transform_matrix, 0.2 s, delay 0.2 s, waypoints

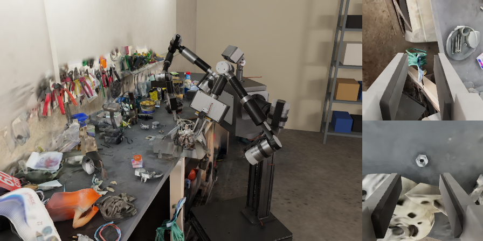R 284 -344 72, -14 3 -99, -18 -98 0, 29. L 444 428 286, 43 -7 -90, 60 -72 34, 18. Camera 948 1616 805, -32 -88 -34, -94 34 0
right matrix: 0.974 -0.177 -0.139 0.284 -0.175 -0.984 0.026 -0.344 -0.141 -0.001 -0.990 0.072; gripper: 0.029
left matrix: 0.670 0.604 0.432 0.444 0.691 -0.720 -0.066 0.428 0.271 0.342 -0.900 0.286; gripper: 0.018

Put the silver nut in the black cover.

right matrix: 0.975 -0.168 -0.144 0.284 -0.167 -0.986 0.023 -0.345 -0.146 0.002 -0.989 0.054
left matrix: 0.671 0.609 0.422 0.444 0.692 -0.719 -0.065 0.426 0.264 0.336 -0.904 0.284
